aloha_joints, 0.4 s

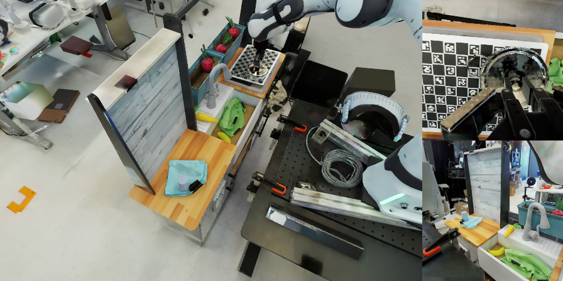R joints -41 68 5 -67 -8 133 -41, 573 -453 101, -5 0 -100, -13 99 1, 17. Camera 323 494 854, 27 -49 -83, -88 -48 0
[-0.719, 1.181, 0.084, -1.165, -0.138, 2.315, -0.722, 0.20]

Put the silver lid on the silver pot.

[-0.714, 1.199, 0.080, -1.149, -0.140, 2.316, -0.721, 0.00]
